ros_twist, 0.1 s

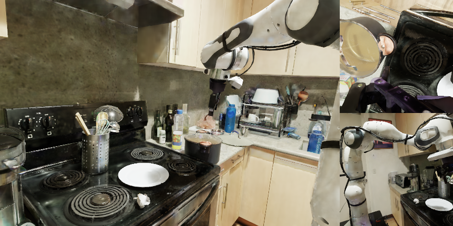R 463 -410 296, 15 -16 -98, -24 95 -19, 88. Camera 86 464 441, 57 -80 -17, -81 -59 6

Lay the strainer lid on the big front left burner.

twist: {linear: {x: 0.030, y: -0.073, z: 0.016}, angular: {x: -0.02, y: -0.01, z: 0.12}}
gripper: {position: 0.088}
